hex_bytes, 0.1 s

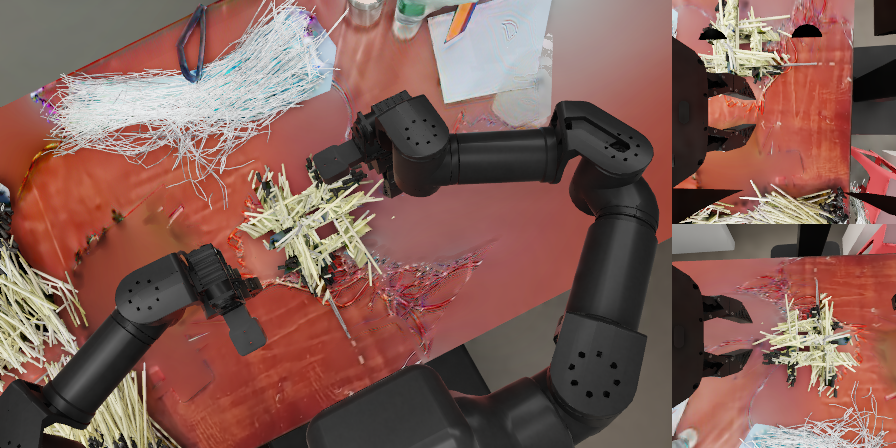R 87 1106 281, 8 99 -14, -46 16 88, 54. L -192 1128 51, 0 100 0, -89 0 -46, 50. Camera 1264, 0 99 17, 100 0 0

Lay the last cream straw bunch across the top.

done
